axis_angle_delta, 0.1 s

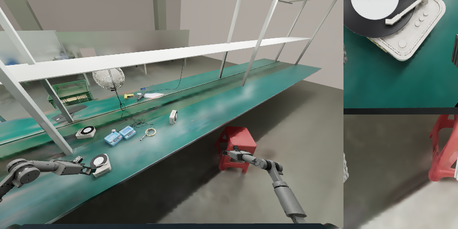R 590 -432 25, 72 1 -70, 1 -100 0, 81. L 414 489 105, 45 -15 -88, -32 -95 0, 81. Base. Camera 54 2 781, 79 0 -61, 0 -100 0

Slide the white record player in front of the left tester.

right position: 0.0 0.0 0.0; rotation: -0.56 -0.56 -0.61 0.1
left position: 0.0 0.0 0.0; rotation: -0.48 -0.50 -0.72 0.1
base: 0.1 0.0 -0.1
